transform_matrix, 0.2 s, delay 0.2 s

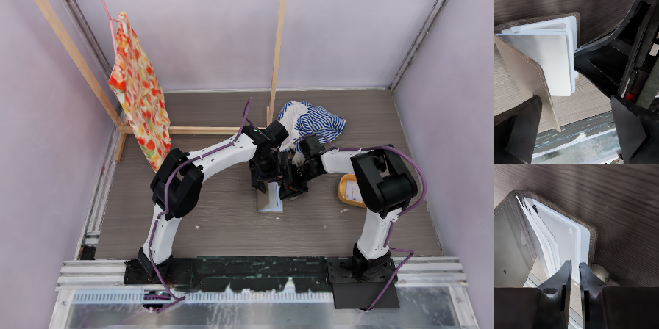R 253 -80 17, -1 64 -77, 1 -77 -64, 9. L 253 -55 82, 1 -30 -95, 1 -95 30, 71. Camera -169 20 968, 50 1 -87, -1 -100 -2
right matrix: 1.000 0.008 -0.011 0.253 0.013 -0.768 0.640 -0.080 -0.004 -0.641 -0.768 0.017; gripper: 0.009
left matrix: 1.000 0.013 0.010 0.253 0.016 -0.952 -0.304 -0.055 0.005 0.304 -0.953 0.082; gripper: 0.071

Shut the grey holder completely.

right matrix: 1.000 0.006 -0.011 0.253 0.012 -0.768 0.640 -0.081 -0.005 -0.640 -0.768 0.016; gripper: 0.010
left matrix: 1.000 0.013 0.009 0.261 0.016 -0.834 -0.551 -0.054 0.000 0.551 -0.834 0.084; gripper: 0.062
